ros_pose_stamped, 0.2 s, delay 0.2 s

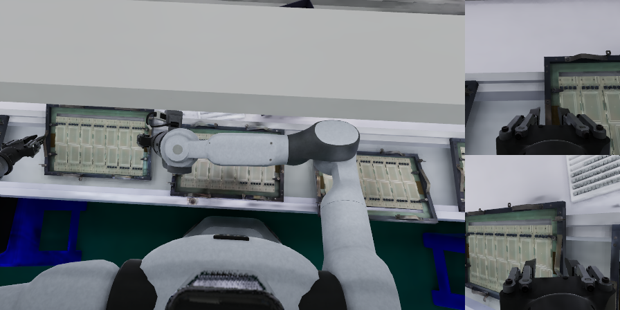R 393 283 112, 31 51 -80, 15 -86 -49, 47. L 387 646 89, 65 0 -76, 0 -100 1, 29. Camera 123 -2 1022, 25 1 -97, 5 -100 0
right_pose: {position: {x: 0.3933, y: 0.2834, z: 0.1123}, orientation: {x: -0.948, y: -0.030, z: -0.171, w: 0.266}}
right_gripper: {position: 0.0469}
left_pose: {position: {x: 0.3871, y: 0.6463, z: 0.0895}, orientation: {x: 0.938, y: 0.002, z: 0.347, w: 0.002}}
left_gripper: {position: 0.0290}

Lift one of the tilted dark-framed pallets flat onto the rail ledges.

right_pose: {position: {x: 0.3930, y: 0.2869, z: 0.0924}, orientation: {x: -0.947, y: -0.031, z: -0.172, w: 0.268}}
right_gripper: {position: 0.0471}
left_pose: {position: {x: 0.3868, y: 0.6467, z: 0.0648}, orientation: {x: 0.938, y: 0.002, z: 0.346, w: 0.001}}
left_gripper: {position: 0.0298}
